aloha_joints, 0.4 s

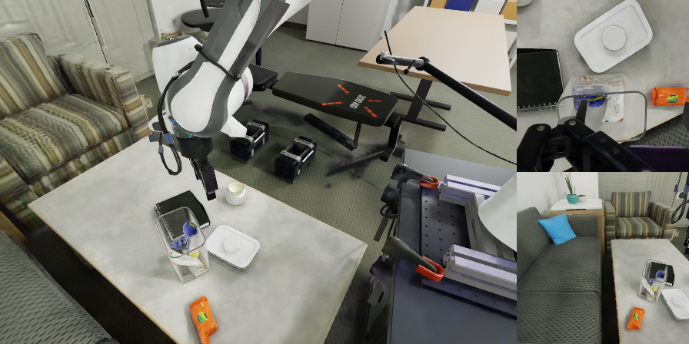R joints 5 48 2 -99 2 144 -47, 627 88 286, -9 3 -100, -77 63 9, 87. Camera 307 484 777, 30 -68 -66, -91 -41 0
[0.094, 0.835, 0.033, -1.727, 0.043, 2.505, -0.820, 0.99]

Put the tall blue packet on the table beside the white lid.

[0.100, 1.173, 0.073, -1.243, 0.029, 2.347, -0.896, 0.99]
